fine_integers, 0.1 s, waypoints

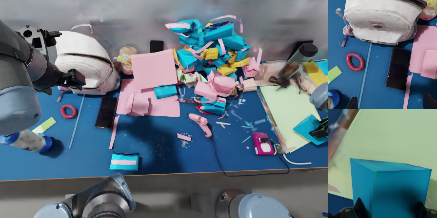R 291 -669 59, 1 0 -100, 61 -79 1, 67. L 370 284 283, 26 4 -97, 15 -99 0, 88. Camera 69 5 743, 44 -4 -90, -4 -100 3
29079,-66867,5941,29726,10080,146,6740,37018,28449,28323,-30864,-2395,-4074,8756

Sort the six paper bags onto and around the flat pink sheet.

29097,-67046,6131,29761,10130,57,6760,37071,28451,28229,-30874,-2395,-4003,8760
